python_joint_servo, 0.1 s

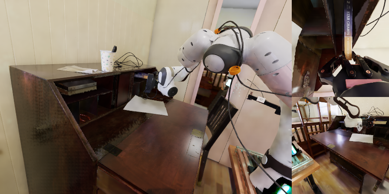R joints 5 52 -43 -90 -148 143 -80, 729 -473 195, 70 -71 1, -2 -1 100, 30. Camera 347 590 417, 33 -88 -33, -91 -40 15
arm.servo_j([0.087, 0.903, -0.746, -1.573, -2.585, 2.499, -1.390])
arm.gripper.move(0.030)

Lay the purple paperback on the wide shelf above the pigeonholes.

arm.servo_j([0.000, 1.036, -0.705, -1.329, -2.507, 2.590, -1.471])
arm.gripper.move(0.000)
